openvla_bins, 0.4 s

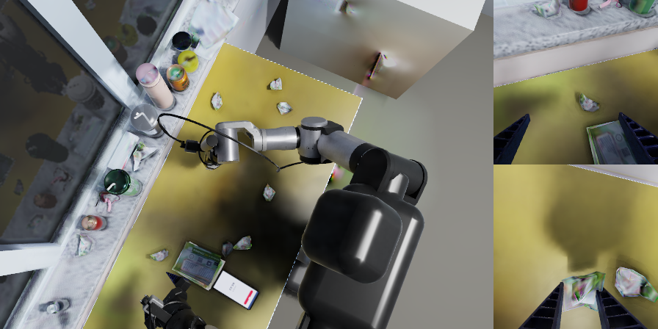R -140 -34 1402, -35 12 93, 14 -97 18, 37. L -275 378 1158, -61 -39 69, 63 -76 13, 103. Camera 1429, 0 -18 -98

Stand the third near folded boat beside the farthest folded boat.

118 136 157 128 128 128 90 128 128 128 128 128 128 255
